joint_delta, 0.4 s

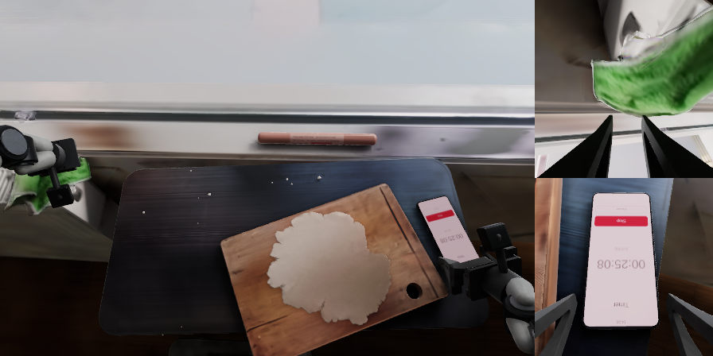R joints -43 67 -93 -54 83 -23 -29, 364 -517 13, 64 19 -74, 29 -96 1, 89. L joints -56 31 -66 -40 -81 -32 -29, 552 392 43, 33 34 -88, -38 90 20, 28. Camera 170 -152 750, 45 6 -89, 5 -100 -5

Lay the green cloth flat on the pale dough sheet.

R461533479455495522503501 L512485512517484501507499
